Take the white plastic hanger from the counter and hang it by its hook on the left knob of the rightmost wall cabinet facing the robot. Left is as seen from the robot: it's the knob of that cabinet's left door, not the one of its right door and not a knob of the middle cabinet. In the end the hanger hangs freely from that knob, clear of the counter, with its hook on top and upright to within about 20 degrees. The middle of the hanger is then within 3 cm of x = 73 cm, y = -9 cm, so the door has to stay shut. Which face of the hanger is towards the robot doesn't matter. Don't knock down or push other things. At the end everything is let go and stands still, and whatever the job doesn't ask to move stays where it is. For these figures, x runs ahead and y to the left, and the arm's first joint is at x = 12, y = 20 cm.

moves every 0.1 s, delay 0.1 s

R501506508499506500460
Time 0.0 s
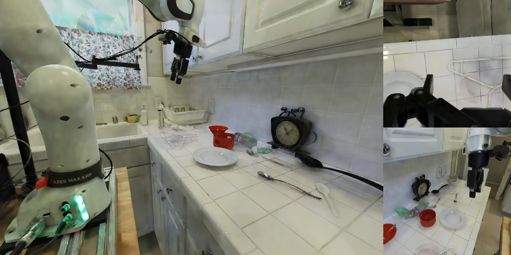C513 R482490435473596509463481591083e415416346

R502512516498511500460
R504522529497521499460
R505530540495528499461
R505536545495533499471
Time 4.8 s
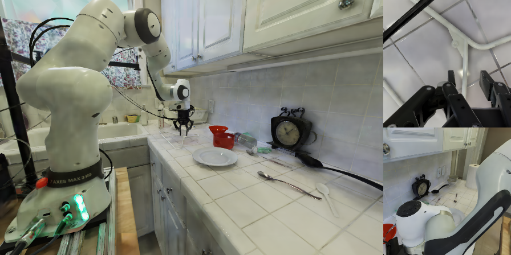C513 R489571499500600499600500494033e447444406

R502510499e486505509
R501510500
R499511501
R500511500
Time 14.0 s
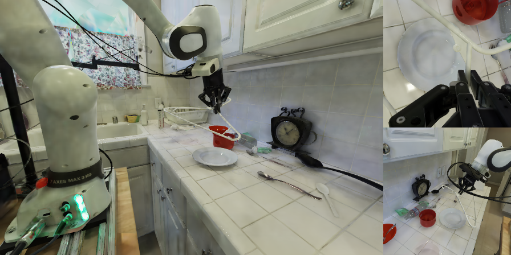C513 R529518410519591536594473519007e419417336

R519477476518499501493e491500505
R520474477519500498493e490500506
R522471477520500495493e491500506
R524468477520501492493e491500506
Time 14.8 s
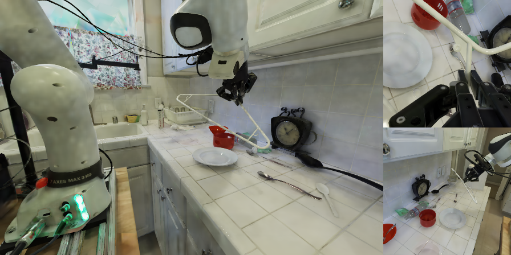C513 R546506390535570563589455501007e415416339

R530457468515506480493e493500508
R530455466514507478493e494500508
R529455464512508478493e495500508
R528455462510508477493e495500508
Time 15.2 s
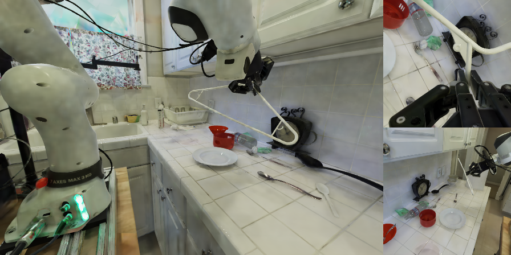C513 R555496377554552567577438486007e413416341

R526455460508509478493e496500508
R524456459507510478493e497500508
R522457460505510479493e497500508
R519459461504510480493e497500507
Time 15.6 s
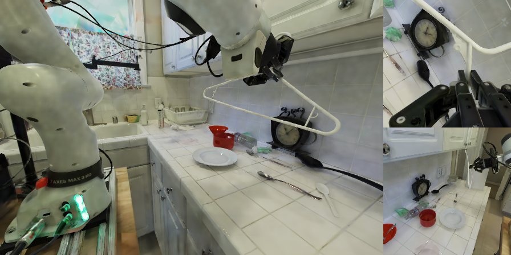C513 R563486362571534561559424474007e412416343

R516461463503510481493e498500507
R514463466503509482493e498500506
R512466470502509484493e499500505
R510469474501507486493e499500505
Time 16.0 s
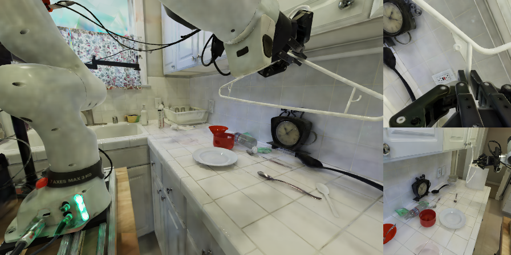C513 R567478348583521551541415467007e411416345

R508473480501506488493e499500504
R506476487501504490493e500500503
R505480494502502493493e500500502
R504483500502500495493e500500502
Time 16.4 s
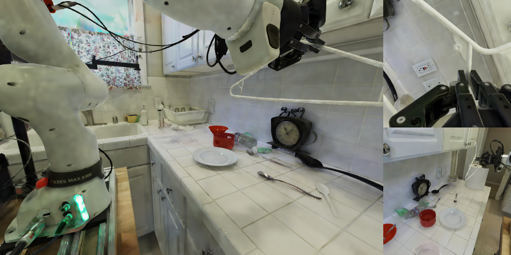C513 R569473340589513544530411465007e411416346

R503485504503499496493
R503487505503498496493
R503487505503498496493
R503488505503498497493
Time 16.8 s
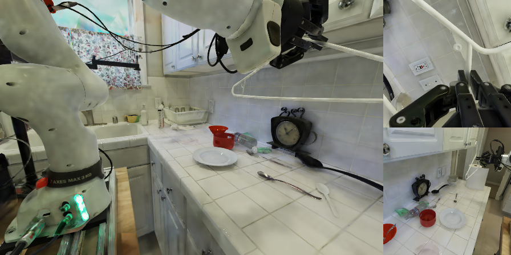C513 R569472339589512543529411465007e411416346

R503490504502499498493
R502494503
R502497502
hold
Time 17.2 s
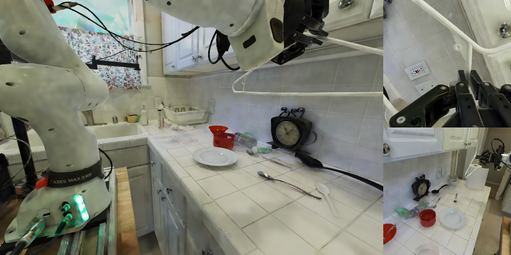C513 R569469340589509544527411464007e411416346

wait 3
R515501499
R530501499
R536502499
R545504500
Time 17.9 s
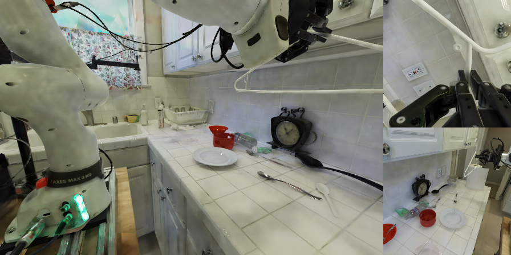C513 R572468340589508544526411463007e413416346

R549506501
R545506503
R540506505
R534505507
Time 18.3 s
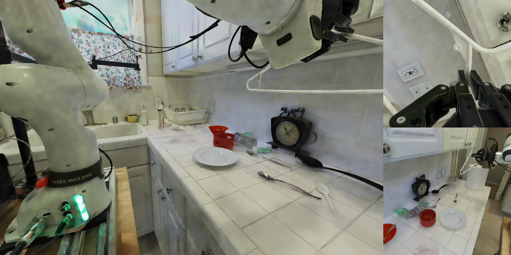C513 R583468340589508544527411463007e424415345

R529504508
R527504509
R525504510
R521509509
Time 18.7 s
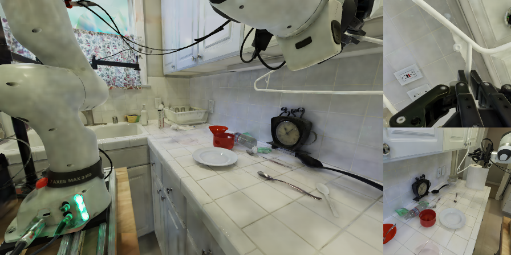C513 R591468342589508545527411462007e431416345

R517513507
R511517504
R508517503497501501493
R505515502
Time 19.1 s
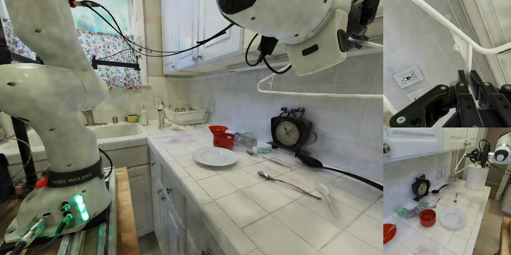C513 R594471344589508545527412462007e435416345

R504513503
R503513503
R502513504
R501512504
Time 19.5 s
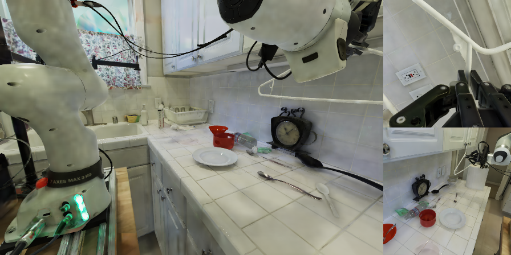C513 R595474344589508545527412462007e437417345

R501509504
R500507504
R500505504
R500504504
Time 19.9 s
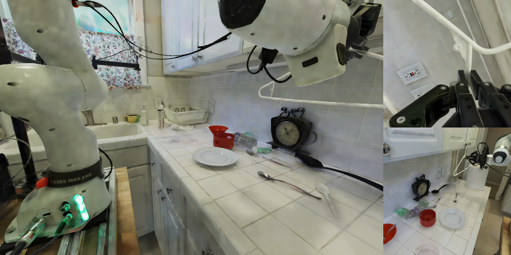C513 R595475344589509545527412462007e438417345

R500504504
R499504503
R499504502
R499503500
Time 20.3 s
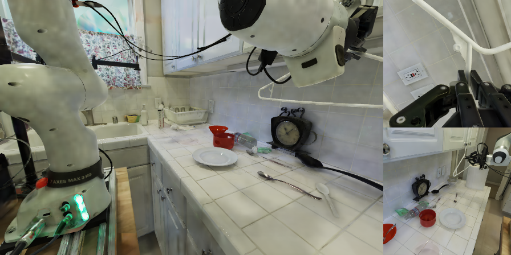C513 R596476345589509545527411464007e438417345

R499502498
R499501499
hold
hold
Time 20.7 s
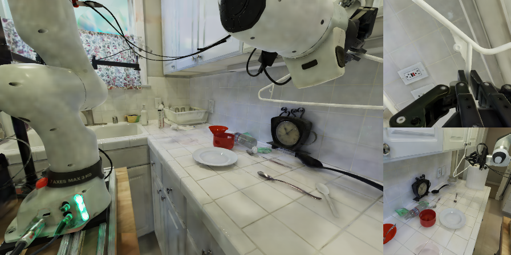C513 R596476345589509545527411464007e439417345

hold
hold
R498500499500500500540
R498500499500500500540
R498499499500500500540
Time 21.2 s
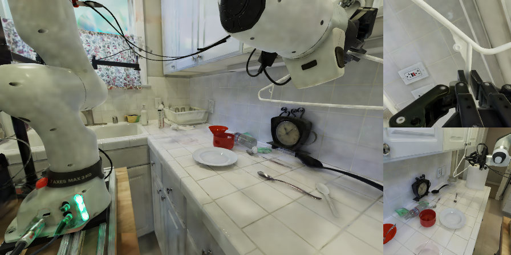C513 R596476345589509545527411464012e439417345

R498499500500500500540
R491498498500500500540
R485497495500500500540
R471495490500500500540
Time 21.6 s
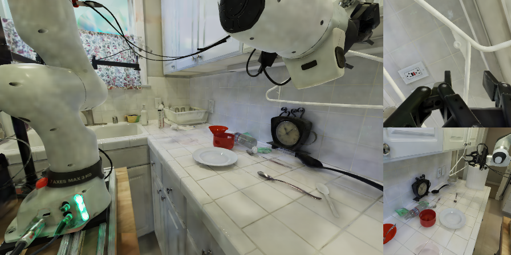C513 R595477344589509545527411464045e438417345

R460492486500499500533
R452491484500499499525
R448489484500498499516
R453490488501498500508
